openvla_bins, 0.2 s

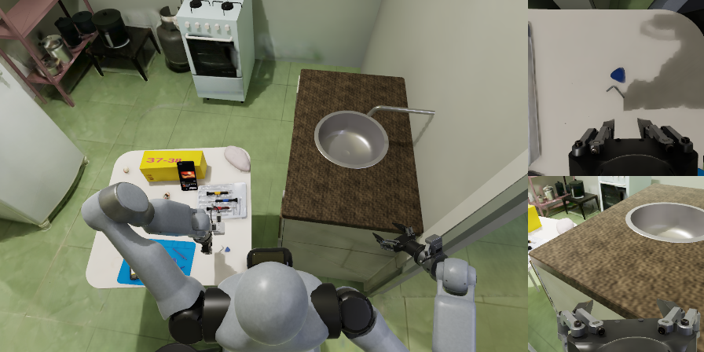R 444 196 1131, -36 -32 88, 90 -38 23, 90. L -228 313 1297, 2 52 85, 7 85 -52, 34. Camera 1317, -2 -52 -85

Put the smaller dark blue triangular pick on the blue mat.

128 128 128 128 128 128 255 138 126 130 128 127 124 92
